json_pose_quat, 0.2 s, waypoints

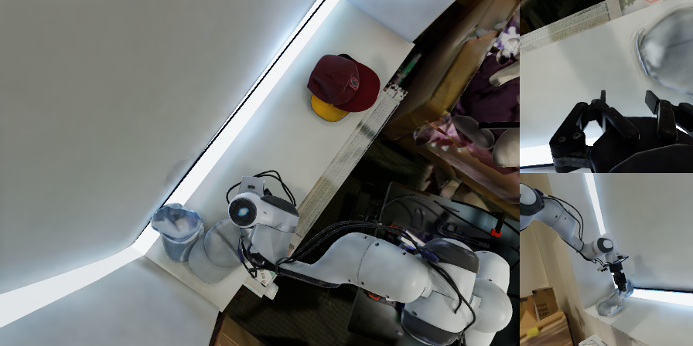R 661 -54 138, -6 -8 -99, 58 81 -11, 66. Camera 643 -69 1347, 3 -7 -100, -95 -31 0
{"arm": {"position": [0.661, -0.054, 0.138], "rotation": [0.017, -0.303, -0.951, 0.050], "gripper": 0.066}}

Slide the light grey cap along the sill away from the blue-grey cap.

{"arm": {"position": [0.671, -0.015, 0.131], "rotation": [0.012, -0.311, -0.949, 0.044]}}
